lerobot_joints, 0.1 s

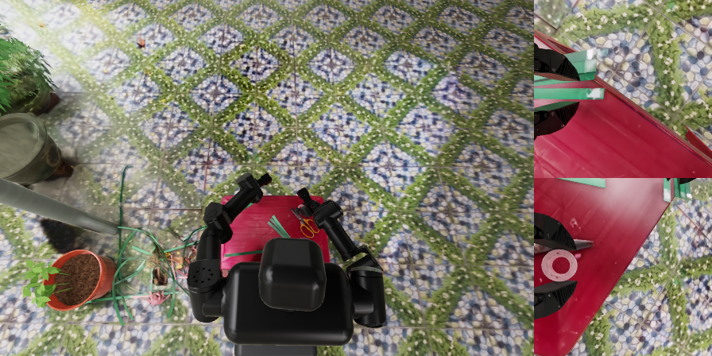R joints -15 -21 32 -96 -11 69 14, 442 -135 57, 35 24 -91, 59 -81 1, 41. L joints -53 10 -70 -48 13 61 -36, 500 133 30, 5 -7 -100, -81 -58 0, 28. Camera 28 57 1399, 41 0 -91, 1 -100 0
{"right_j1.pos": -15.4, "right_j2.pos": -20.5, "right_j3.pos": 31.6, "right_j4.pos": -96.1, "right_j5.pos": -11.1, "right_j6.pos": 69.0, "right_j7.pos": 14.3, "right_grip.pos": 43, "left_j1.pos": -52.7, "left_j2.pos": 10.4, "left_j3.pos": -69.8, "left_j4.pos": -48.0, "left_j5.pos": 13.0, "left_j6.pos": 60.5, "left_j7.pos": -35.5, "left_grip.pos": 30}

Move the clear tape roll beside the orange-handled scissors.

{"right_j1.pos": -14.3, "right_j2.pos": -19.1, "right_j3.pos": 26.7, "right_j4.pos": -95.1, "right_j5.pos": -11.5, "right_j6.pos": 69.8, "right_j7.pos": 11.9, "right_grip.pos": 0, "left_j1.pos": -52.7, "left_j2.pos": 10.4, "left_j3.pos": -69.8, "left_j4.pos": -48.0, "left_j5.pos": 13.0, "left_j6.pos": 60.6, "left_j7.pos": -35.5, "left_grip.pos": 28}
